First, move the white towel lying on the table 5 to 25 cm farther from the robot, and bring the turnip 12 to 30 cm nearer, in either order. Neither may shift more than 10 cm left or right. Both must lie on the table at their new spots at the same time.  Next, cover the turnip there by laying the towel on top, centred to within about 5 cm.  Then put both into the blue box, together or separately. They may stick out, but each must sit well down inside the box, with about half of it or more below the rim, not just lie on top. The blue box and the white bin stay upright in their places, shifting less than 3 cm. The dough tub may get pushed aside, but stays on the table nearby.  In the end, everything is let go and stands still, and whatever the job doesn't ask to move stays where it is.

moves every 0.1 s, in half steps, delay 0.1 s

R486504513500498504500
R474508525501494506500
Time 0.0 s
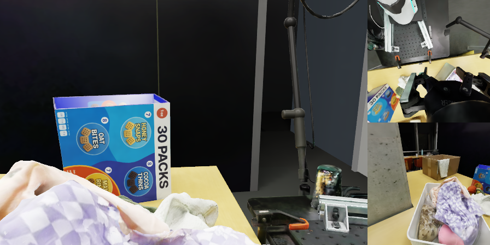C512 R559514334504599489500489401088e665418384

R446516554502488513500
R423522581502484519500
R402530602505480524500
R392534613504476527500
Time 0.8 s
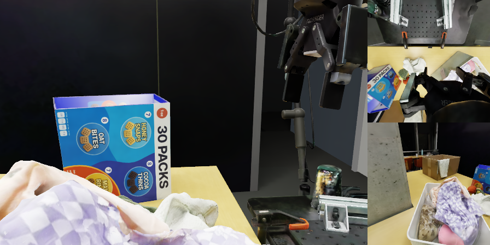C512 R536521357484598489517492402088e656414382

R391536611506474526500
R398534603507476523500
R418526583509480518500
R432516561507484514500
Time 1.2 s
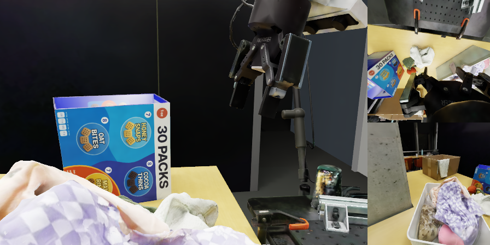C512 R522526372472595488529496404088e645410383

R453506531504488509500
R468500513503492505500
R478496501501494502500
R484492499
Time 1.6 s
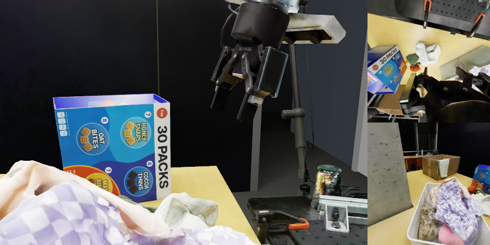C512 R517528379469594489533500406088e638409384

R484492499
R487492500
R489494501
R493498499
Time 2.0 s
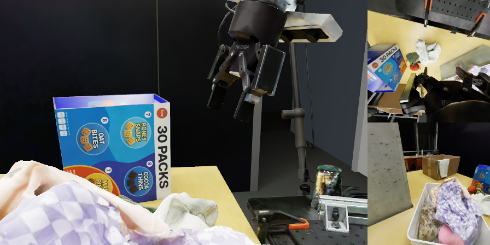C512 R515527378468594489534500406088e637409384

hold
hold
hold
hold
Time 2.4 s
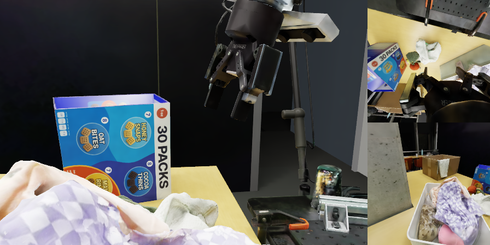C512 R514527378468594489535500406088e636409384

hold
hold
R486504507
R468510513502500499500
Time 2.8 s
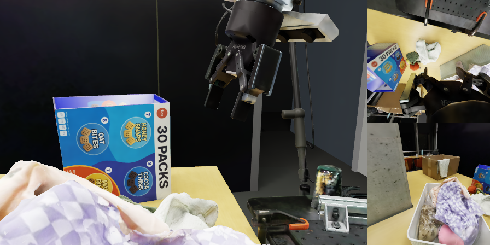C512 R514527378468594488535500406088e635409384

R432522525505500497500
R400534536507502497500
R370550548511502495500
R350562558513502494500
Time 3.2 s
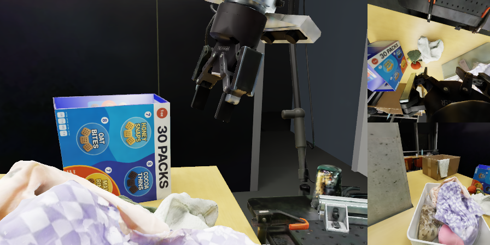C512 R507529381469594489535501406088e627409383

R342574564515500495500
R337580568517500494500
R341588571517498494500
R344590572517498494500
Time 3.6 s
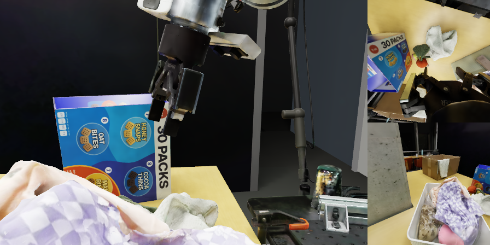C512 R488537390472596495535505406088e603412379

R359590571515498495500
R372586571514498493500
R400570560511500495500
R422554546506500495500
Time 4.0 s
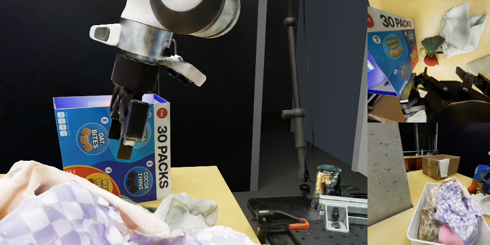C512 R469548399474597502536512407088e582422375

R452532529
R473516517
R486506509
R495502504
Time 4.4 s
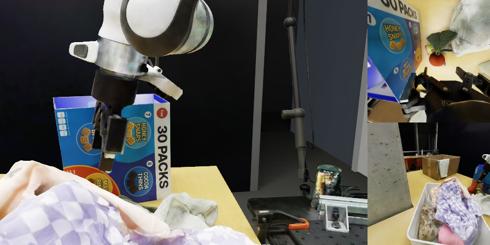C512 R461554403475597505537514408088e573429375

R500500504
R502502504
R501502502
hold
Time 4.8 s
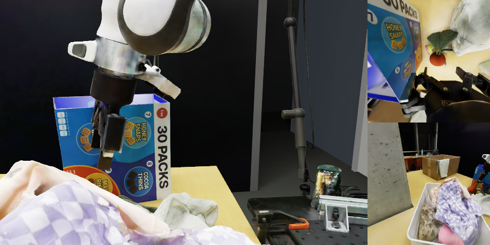C512 R461553404476597504536513408088e573429376

hold
hold
hold
hold
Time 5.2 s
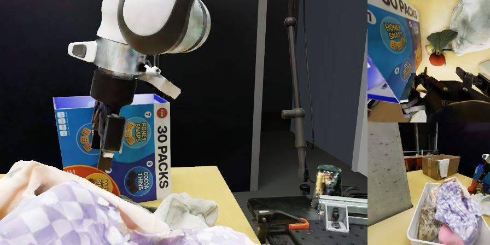C512 R461554403476597504536513408088e572429376

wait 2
R496520502
R492538502
R484570503
R473596504
R467604505
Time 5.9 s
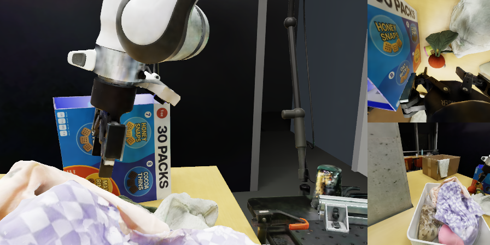C512 R461559403477597503537512408088e570432376

R463602506504500505500
R464586508503500505500
R466572507503500505500
R466562507501500506500
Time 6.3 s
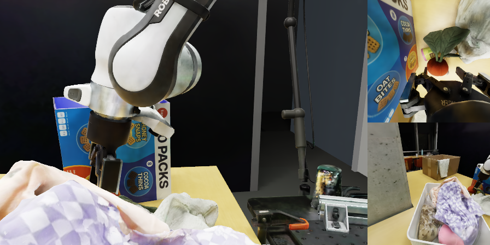C512 R459573403478598504537512408088e562440377

R468556506501500506500
R469552506501500506500
R472550507503500505500
R478536504
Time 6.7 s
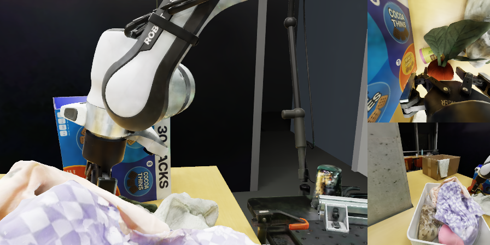C512 R456582404478597504536512408088e558447378

R481522502
R485508501501500506500
R487500500501500506500
R492498502500500504460
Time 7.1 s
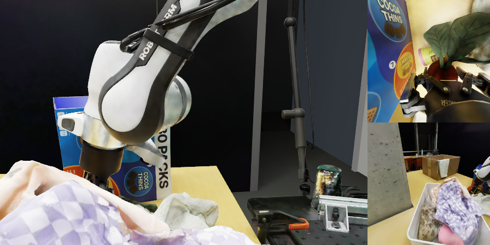C512 R454585404477597504536513408088e556450378

R496498502501500502460
R501500502501500502460
R504504500500500500460
R506506499500500500460
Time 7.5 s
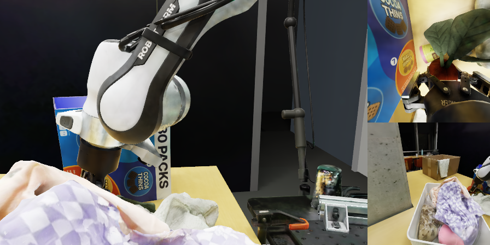C512 R452585404475597504536514408075e556451378

R506504499500500500460
R506504499
R508504498
R508504498
R508504498
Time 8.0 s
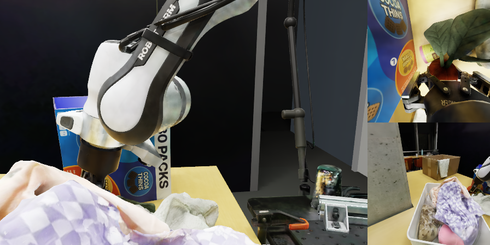C512 R452585404475597505536514408075e556451379

R508504498
R508504498
R508504498
R508504498
R508504498
R506502499
R506502499
R506502499
R506502499
R506502499
R506502499
R506502499
R506502499
R499486498501502497490
R490472498504504498490
R483452497506506499490
R476432496509508500490
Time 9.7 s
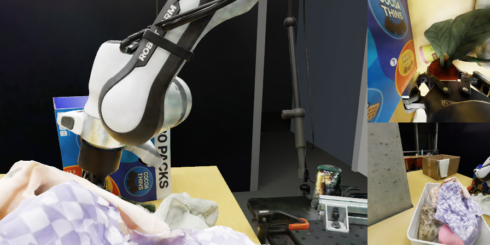C512 R453585404474597505536514408075e556450378

R474406492507506501490
R475382490504504500490
R484364490500500500490
R495354494499498498490
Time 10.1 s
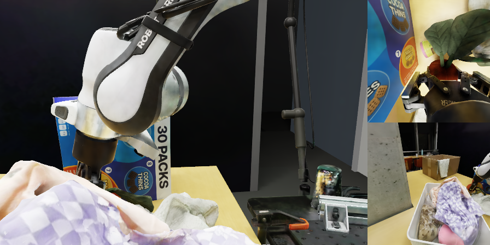C512 R451578403475597506535515407075e558447375

R503368496499498498490
R510386498499498498490
R509420500
R508444503
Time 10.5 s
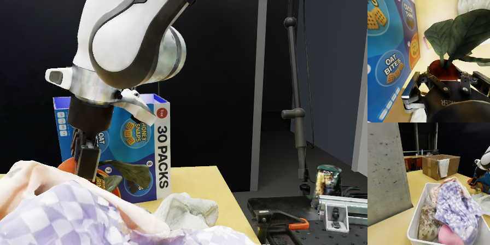C512 R450564401475597503536512407075e563440376

R503462507
R499468507506498499490
R494466507506498499490
R493464508
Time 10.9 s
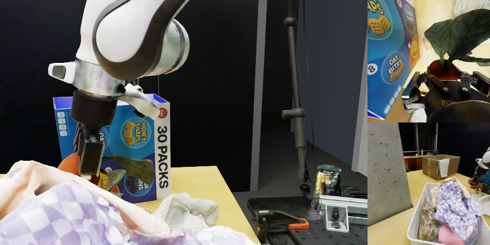C512 R452562401476597503536512407075e565438376

R492464506
R493472503
R496484500
R496498497
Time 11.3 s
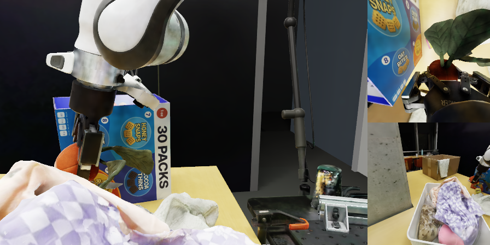C512 R452557402476597504537513408075e566436376

R497506499
R496508502
R497508504
R497508504
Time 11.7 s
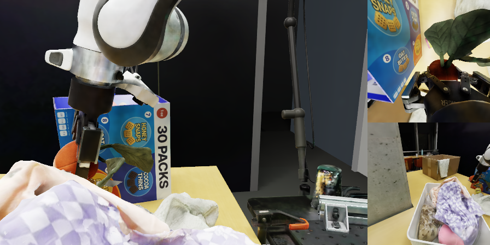C512 R452557401476597505536513408075e566435375

R496508502
R496506500
R494504501
R494500501
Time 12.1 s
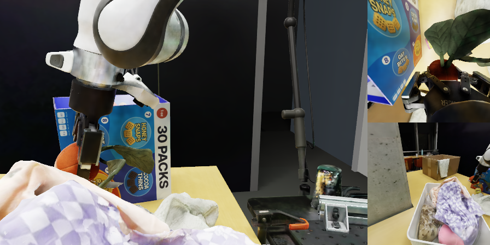C512 R452558401476597505536513408075e566436375

R492498502
R494498501
R494500501
R496500500
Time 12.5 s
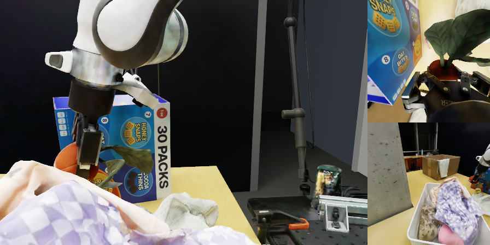C512 R452558401476597505536514408075e566436375

hold
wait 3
R521500503498496501490
R542498509498490501490
R586498514498482501490
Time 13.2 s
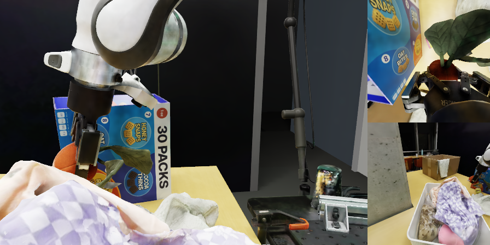C512 R451558402476597505537514408075e566436376

R630492518498472501490
R666484519496466502490
R689476517496462500490
R695476520494460501490
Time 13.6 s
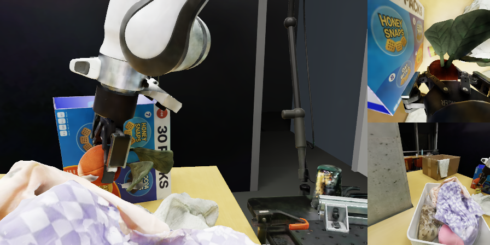C512 R464560407476597504547516413075e571431379

R693478524495458503490
R679488537495456503490
R666496548497456504490
R648512556497454504490
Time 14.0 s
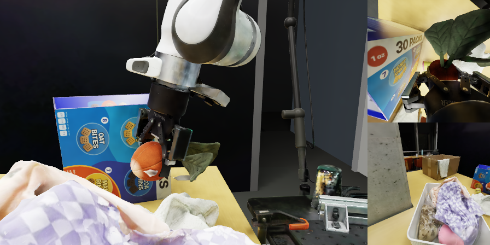C512 R487561414476597497563513423075e583422386

R632524559499452503490
R600546543500462504490
R570562527500474504490
R540576505500482504490
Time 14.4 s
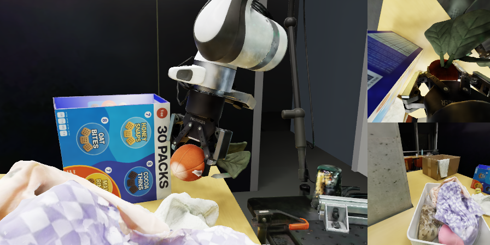C512 R504566424477597492577513437075e587420393

R522586494501486502490
R512580492501490502490
R504570494501494502490
R497556499
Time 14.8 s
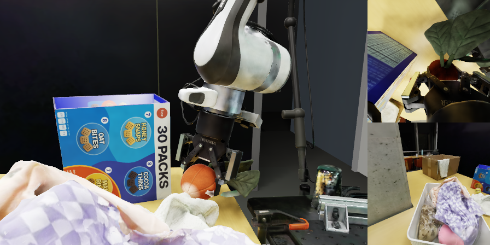C512 R509578424478597491580513442075e582425398

R495546503
R495528503
R496514502
R498504501
